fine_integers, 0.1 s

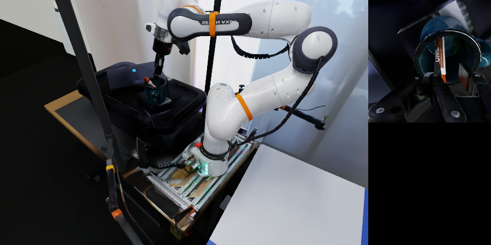R 342 -1 378, 18 21 -96, -71 70 1, 31. Camera -289 545 878, 47 -55 -69, -76 -65 0
34247,-71,37777,-11075,26636,1752,3086

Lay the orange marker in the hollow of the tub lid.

35425,568,34085,-10863,26546,1639,3000
